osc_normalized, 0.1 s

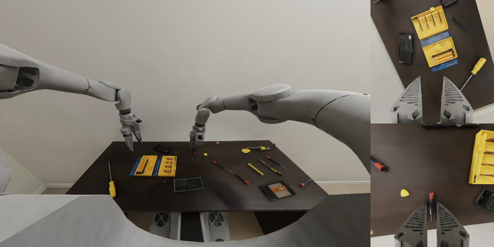R 350 -46 25, 14 10 -99, 0 99 10, 26. L 288 354 117, 0 1 -100, -93 36 1, 69. Base. Camera -239 23 592, 86 0 -50, 0 -100 0

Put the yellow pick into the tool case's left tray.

[-0.002, 0.000, -0.003, 0.002, 0.001, 0.005, 0.55, -0.057, 0.153, 0.037, -0.001, -0.010, -0.006, -0.16, 0.000, 0.000, 0.000]
